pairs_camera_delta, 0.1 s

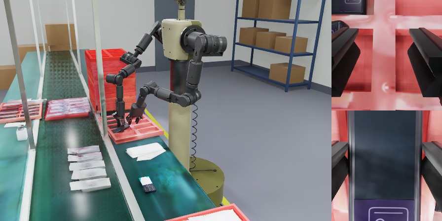R -309 123 2019, -3 94 33, -45 -30 84, 55. L -227 82 2049, -28 58 76, 89 -14 43, 40. Base. Camera 849, 0 -94 -34

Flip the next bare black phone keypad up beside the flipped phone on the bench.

R: position x=+0 y=+0 z=+0 grip=-11 | L: position x=+0 y=+0 z=+0 grip=+2 | base forward=+0 left=+0 turn_left=+0.0
